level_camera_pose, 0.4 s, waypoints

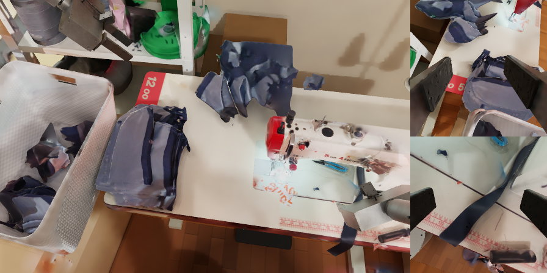R 413 849 316, 2 90 44, 94 -18 31, 94. L -210 627 661, 63 77 -2, 14 -14 -98, 58. Camera 930, 0 85 52, 100 0 0
R603712329502590544594482531094 L447657415563577498514486402058

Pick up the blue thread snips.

R596717334502583555597486518094 L447658416563578498515486402058
